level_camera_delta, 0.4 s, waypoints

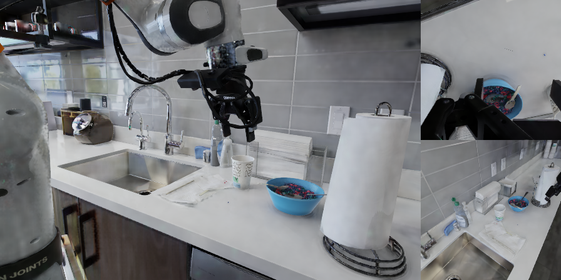R 72 117 579, 21 97 14, -62 2 78, 78. Camera 370, 1 21 98, 100 -3 0

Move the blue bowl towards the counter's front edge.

R544542514516538510490
